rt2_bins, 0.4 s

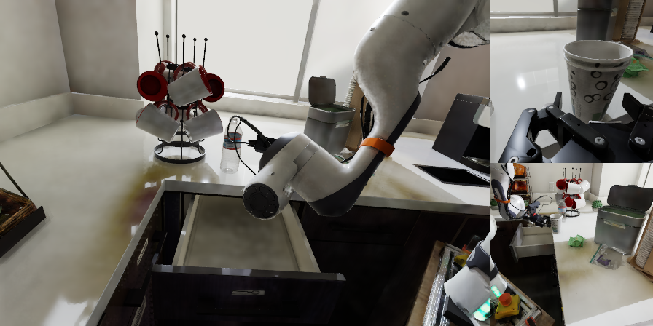R 514 83 59, 39 -89 -23, -92 -40 0, 89. Camera 172 682 369, 60 -69 -41, -71 -69 12

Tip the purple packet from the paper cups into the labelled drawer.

0 135 113 127 127 128 128 0
